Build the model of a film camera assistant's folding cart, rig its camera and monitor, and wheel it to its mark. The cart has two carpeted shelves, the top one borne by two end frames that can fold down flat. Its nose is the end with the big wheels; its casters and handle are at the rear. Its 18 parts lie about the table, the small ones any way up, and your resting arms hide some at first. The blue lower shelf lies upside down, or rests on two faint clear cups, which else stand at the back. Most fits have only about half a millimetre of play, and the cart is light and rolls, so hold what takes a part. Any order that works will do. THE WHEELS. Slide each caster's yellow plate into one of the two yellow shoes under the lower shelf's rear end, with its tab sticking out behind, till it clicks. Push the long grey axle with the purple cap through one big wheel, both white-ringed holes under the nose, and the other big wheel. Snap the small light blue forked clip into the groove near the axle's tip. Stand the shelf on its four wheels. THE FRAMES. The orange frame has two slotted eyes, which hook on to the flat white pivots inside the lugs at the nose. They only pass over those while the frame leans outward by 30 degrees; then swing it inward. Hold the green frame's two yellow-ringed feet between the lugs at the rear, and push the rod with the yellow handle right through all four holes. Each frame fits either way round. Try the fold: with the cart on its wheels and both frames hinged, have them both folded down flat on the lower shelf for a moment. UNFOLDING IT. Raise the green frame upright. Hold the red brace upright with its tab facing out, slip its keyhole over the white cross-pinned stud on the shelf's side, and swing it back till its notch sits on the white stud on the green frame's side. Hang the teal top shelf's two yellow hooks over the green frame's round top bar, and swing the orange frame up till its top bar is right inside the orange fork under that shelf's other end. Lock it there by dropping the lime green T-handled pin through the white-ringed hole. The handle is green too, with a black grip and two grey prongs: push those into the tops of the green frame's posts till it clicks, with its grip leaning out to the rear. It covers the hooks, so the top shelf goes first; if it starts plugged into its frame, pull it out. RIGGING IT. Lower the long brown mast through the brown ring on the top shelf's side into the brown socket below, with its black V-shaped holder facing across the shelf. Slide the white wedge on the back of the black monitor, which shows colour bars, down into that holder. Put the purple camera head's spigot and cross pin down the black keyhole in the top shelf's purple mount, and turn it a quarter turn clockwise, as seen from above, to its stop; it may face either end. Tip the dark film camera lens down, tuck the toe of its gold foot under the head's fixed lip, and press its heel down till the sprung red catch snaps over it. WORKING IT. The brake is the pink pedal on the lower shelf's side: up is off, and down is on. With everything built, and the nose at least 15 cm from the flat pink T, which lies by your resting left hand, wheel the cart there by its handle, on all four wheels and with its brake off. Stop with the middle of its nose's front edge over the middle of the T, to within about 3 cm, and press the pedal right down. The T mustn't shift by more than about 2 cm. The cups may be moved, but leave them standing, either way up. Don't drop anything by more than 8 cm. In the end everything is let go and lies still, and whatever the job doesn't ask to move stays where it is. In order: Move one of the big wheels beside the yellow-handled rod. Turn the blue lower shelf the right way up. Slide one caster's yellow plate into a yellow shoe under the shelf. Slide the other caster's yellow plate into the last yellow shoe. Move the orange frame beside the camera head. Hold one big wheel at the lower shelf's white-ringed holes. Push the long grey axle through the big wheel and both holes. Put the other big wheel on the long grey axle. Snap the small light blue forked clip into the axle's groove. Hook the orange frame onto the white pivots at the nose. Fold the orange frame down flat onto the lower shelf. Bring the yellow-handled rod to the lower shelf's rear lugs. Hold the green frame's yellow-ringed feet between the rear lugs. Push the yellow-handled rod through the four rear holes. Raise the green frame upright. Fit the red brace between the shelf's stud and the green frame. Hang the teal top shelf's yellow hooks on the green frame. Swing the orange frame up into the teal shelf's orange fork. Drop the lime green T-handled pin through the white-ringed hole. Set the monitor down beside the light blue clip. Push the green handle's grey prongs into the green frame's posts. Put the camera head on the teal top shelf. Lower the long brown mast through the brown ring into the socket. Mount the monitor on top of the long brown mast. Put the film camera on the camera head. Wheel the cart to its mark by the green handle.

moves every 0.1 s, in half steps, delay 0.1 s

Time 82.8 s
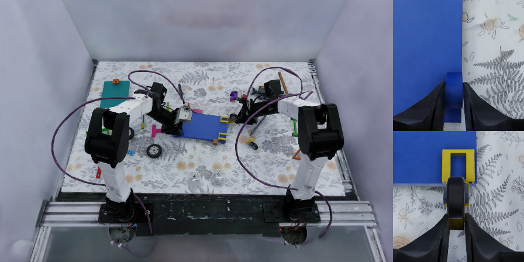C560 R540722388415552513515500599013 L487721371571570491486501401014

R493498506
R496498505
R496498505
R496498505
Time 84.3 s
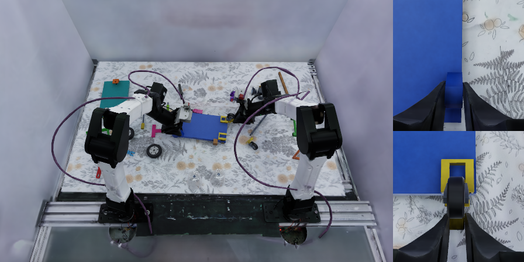C560 R537722388415551513515500599013 L487721371571570491486501401014

R477498508
R478498506
R481498505
R478498506
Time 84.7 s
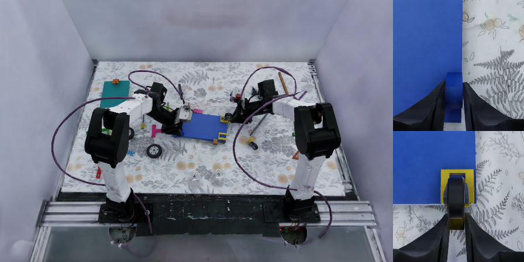C560 R535722389415551513515500599013 L487721371571570491487500401014

R478498506
R484498506
R488498503
R488498503
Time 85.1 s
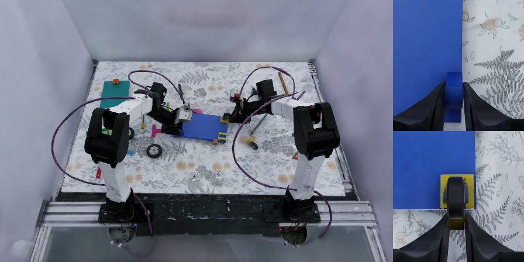C560 R533722389415551513516500599013 L487721371571570491487501401014

R488498503
R488498503
R488498503
R488498503
R491498500
R492498499
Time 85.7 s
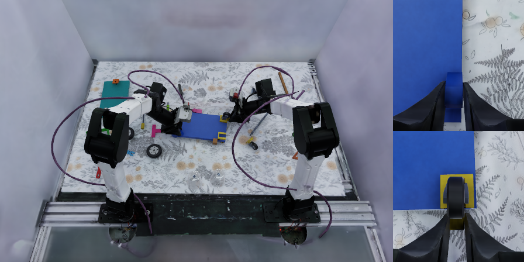C560 R533722390416552514516500599013 L487721372570570491487500401014

R494498499
R494498499
R494498499
R494498499
R494498499
R494498499
R494498499
R494498499
R497498501
R501498503500500500490
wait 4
R502498501500500500514
R500498500502500501509
R500498500502500501508
R508498501
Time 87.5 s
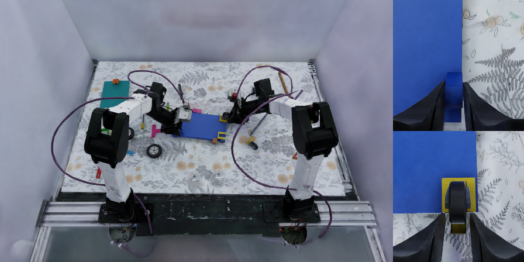C560 R531722390416552513515500599022 L486721372570570492488501401014

R512498503
R510498502
R517490501
R520484500
R526474496
R531464494
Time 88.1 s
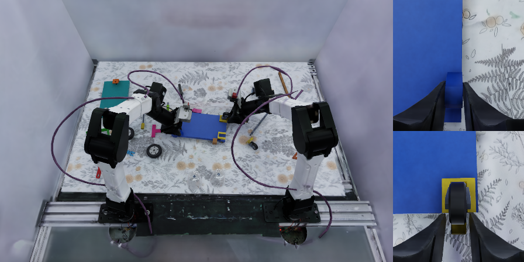C560 R532722390416552514516500599022 L486721372570570492487501401014

R533454490
R531446489
R521452492
R513462490
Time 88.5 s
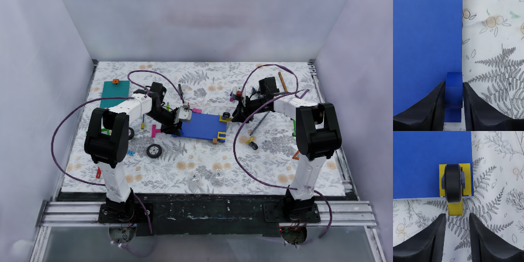C560 R537719390416553515517500598022 L486721372570570492487501401014

R505474489
R503478488
R503478493
R503476493
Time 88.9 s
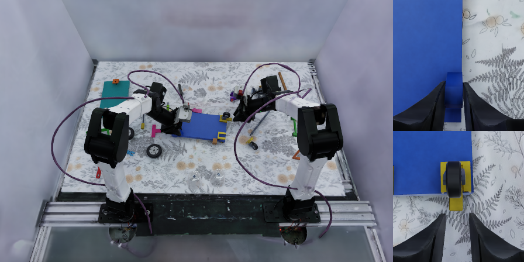C560 R537718389416553514517501599022 L486721372570570492487501401014

R502478494
R503482499
R500490500
hold
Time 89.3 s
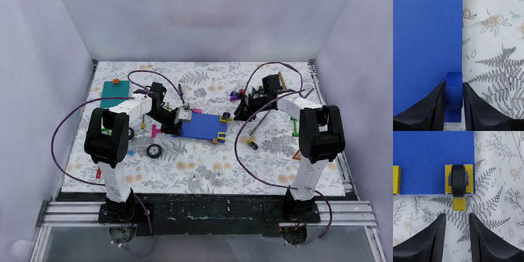C560 R538715389415552514515499599022 L486721372570570492487501401014

R500504500
R500504500
R500504500
R500504500
R500504500
R500504500
R500504500
R500504500
R500504500
R504504495496504494515
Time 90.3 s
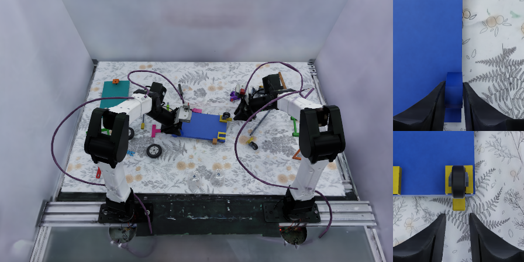C560 R538715389415552513515499599022 L486721372570570492487501401014

R508504491493510491515
R515504480488518482511
R524502469481528472500
R532504457476536464500
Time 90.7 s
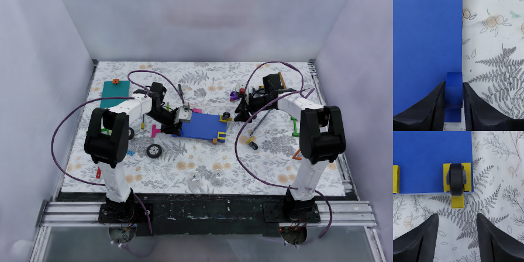C560 R539713389418555517520500598036 L486721372570570492487501401014

R534512447472540459500
R536522442466544457500
R541530439465546454500
R545532441463548454500
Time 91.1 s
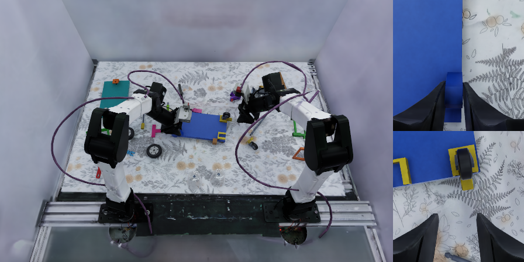C560 R542711383431569524536503593036 L486721372570570492487501401014

R548530440463548454500
R549528438466548453500
R550522441468548453500
R550512445472548453500
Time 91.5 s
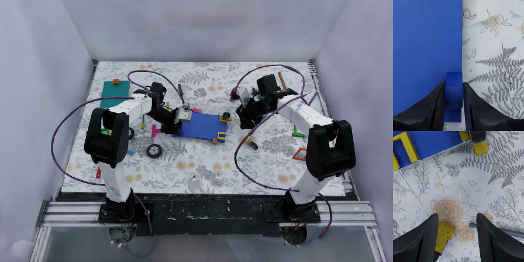C560 R546714376450583523553508584036 L486721372570570492487501401014

R547506451475546457500
R541500465481538463500
R535496474486532468500
R531496479489528471500
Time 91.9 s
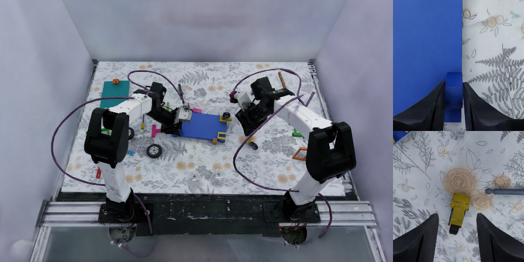C560 R551715370467592520567508574036 L486721372570570492487501401014

R527498477490526472500
R525500478490524474500
R522500484492520477500
R522500485494518478500
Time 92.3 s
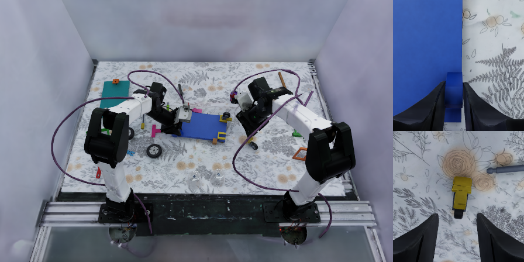C560 R553714367477596518574506567036 L486721372570570492487501401014

R522500485492518477500
R519502486494516480500
R515502491496512485500
R513506495497508488500
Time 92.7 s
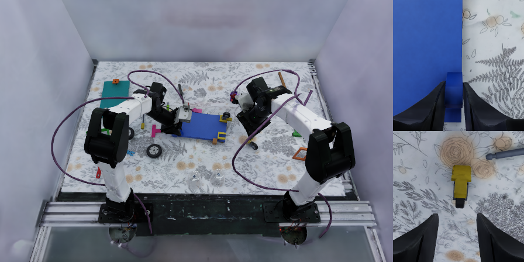C560 R554713366482597517577503563036 L486721372570570492487501401014

R511506496498506488500
R510506498498506488500
R510506498498506488500
R507506499498504490500
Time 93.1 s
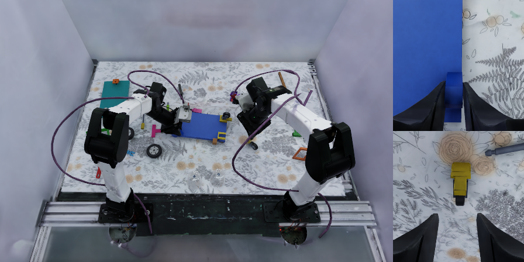C560 R555713365484597517578502562036 L486721372570570492487501401014

R506506501499502493500
R504504502
hold
hold
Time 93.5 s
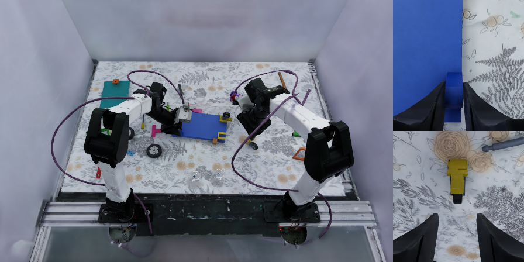C560 R556714365488598516579500561036 L486721372570570492487501401014

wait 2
R497514503
R495528507501500503500
R495528507
R495538507
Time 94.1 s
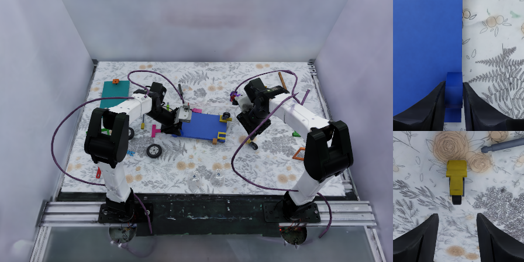C560 R555715366487598516579500561036 L486721372570570492487501401014

R497542503
R497546501
R497542501
R497534501
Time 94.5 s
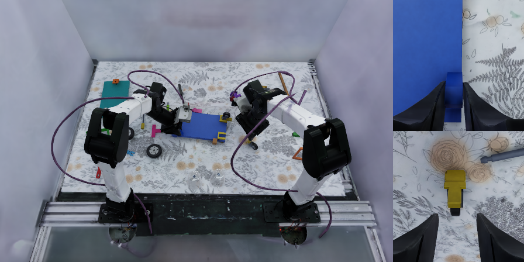C560 R555719367487598516579500561036 L486721372570570492487501401014

R497530501
R498530499
R499534497499502502500
R500536496
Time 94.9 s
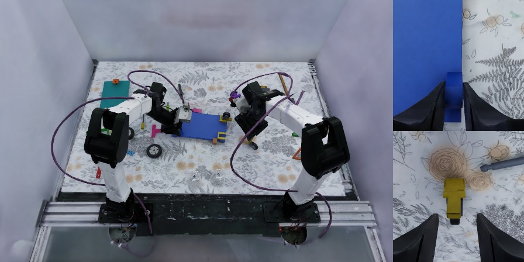C560 R554721368487598517579500561036 L486721372570570492487501401014

R500530496
R500524496
R500518496
R501516494
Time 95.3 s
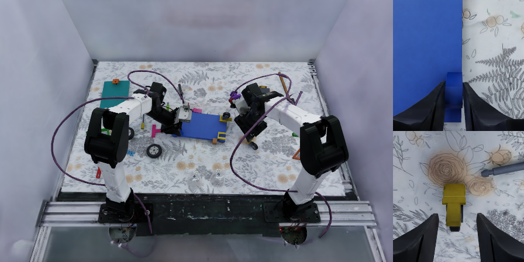C560 R554723368487598517580500560036 L486721372570570492487501401014

R501516492
R502518490
R501514492
R500508496
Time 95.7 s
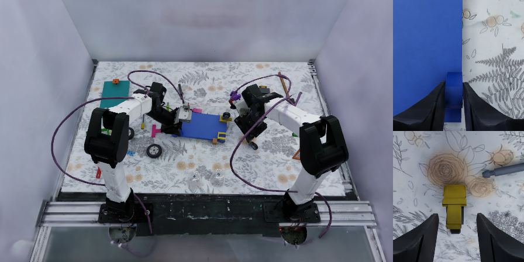C560 R555725367487598516580500560036 L486721372570570492487501401014

hold
hold
hold
hold
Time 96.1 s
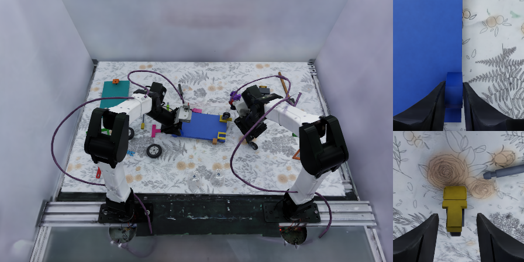C560 R554725367487598517580500560036 L486721372570570492487501401014

R501500498499498502463
R501500498499498502463
R501500498500498500476
R500498500500498500487
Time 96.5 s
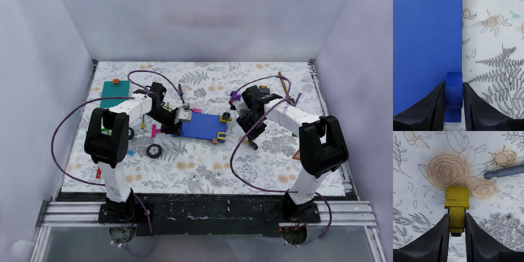C560 R554725367487598517580500560013 L486721372570570492487501401014

R500498500500500500487
R500498500500500500487
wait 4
R500480500
R500462500
R501452494500484500490
R498442495502470501490
R497448492506454502490
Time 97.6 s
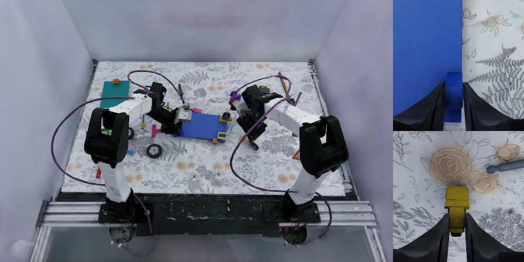C560 R555723365487598514578501563014 L486721372570570492487501401014

R498460490506446502490
R497470488504440500490
R496478485504438500490
R496484483503438499490
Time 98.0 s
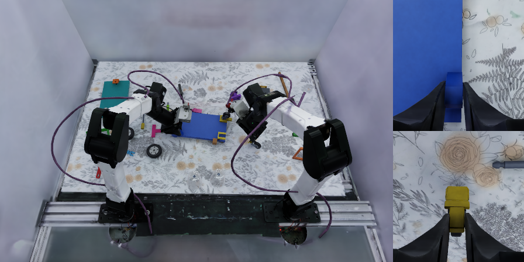C560 R555720363483598511560501580014 L486721372570570492487501401014

R499484482502438501490
R501488478502438501490
R501490477500436500490
R501494472500436500490
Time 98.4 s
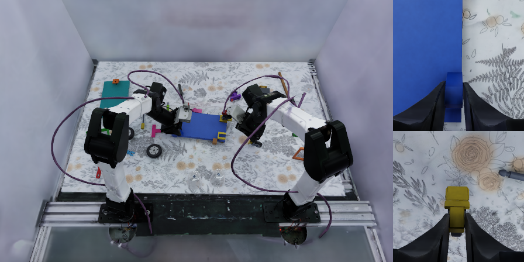C560 R555719362480598507536500593014 L486721372570570492487501401014

R501494472500436500490
R502494470500436500490
R501494472500436500490
R502494470498436499490
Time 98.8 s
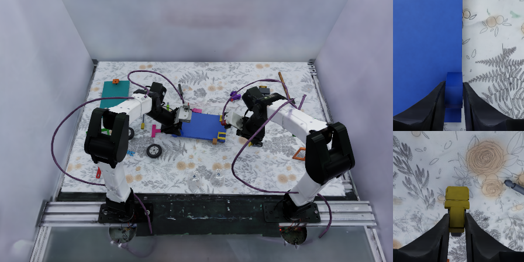C560 R555719359478598503509499600014 L486721372570570492487501401014

R500494470498436499490
R501496468498436499490
R501496468498436499490
R503498468498438499490
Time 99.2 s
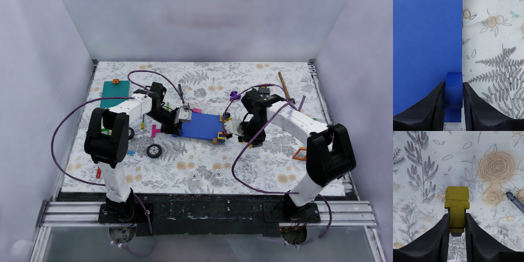C560 R555720357479598497481499598014 L486721372570570492487501401014

R503500468496438498490
R503508473496450498490
R504514476496462498490
R502516479496474500490
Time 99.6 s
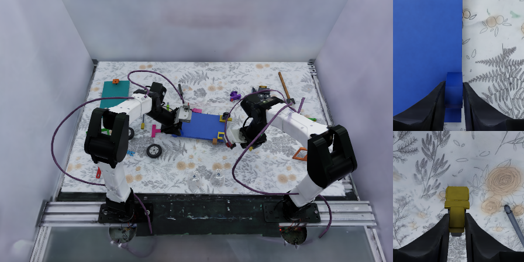C560 R555721354481598492458499591014 L486721372570570492487501401014

R502510486497482501490
R499508493499488502490
R498512495499492502490
R498516495
